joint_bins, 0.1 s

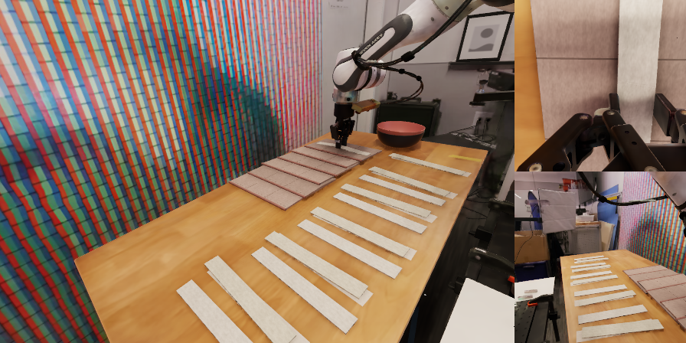R joints -23 54 10 -75 -7 128 -13, 715 -183 31, 0 5 -100, -1 100 5, 33. Camera 187 673 396, 71 -56 -43, -65 -76 -9

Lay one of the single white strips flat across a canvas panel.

128 128 128 128 128 128 128 0
